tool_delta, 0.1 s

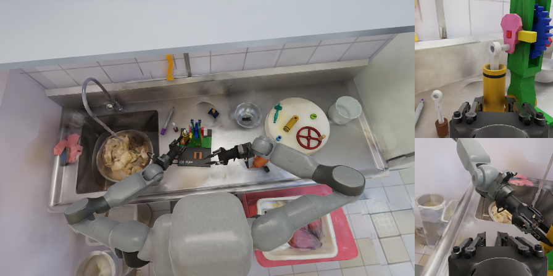R -24 1085 260, -87 47 -13, -22 -13 97, 24. L -140 1166 421, 52 27 81, 84 0 -54, 38. Camera 1285, -1 94 34, 100 2 0

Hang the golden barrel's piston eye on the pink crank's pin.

R500500500500500500501 L501505502500500500462
